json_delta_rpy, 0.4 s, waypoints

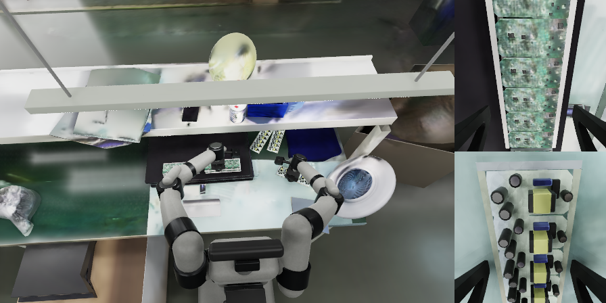R 474 -335 12, 0 -2 -100, 88 -48 0, 75. L 518 59 111, -1 -1 -100, -100 -1 1, 79. Camera -114 50 1323, 50 -3 -87, -7 -100 0

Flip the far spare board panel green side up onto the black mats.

{"right": {"rotation": {"roll": 0.2, "pitch": -0.4, "yaw": 0.4}, "grip": 0.65}, "left": {"position": {"x": -0.7, "y": 0.9, "z": -0.5}, "rotation": {"roll": 0.4, "pitch": 0.2, "yaw": 0.0}, "grip": 0.88}}
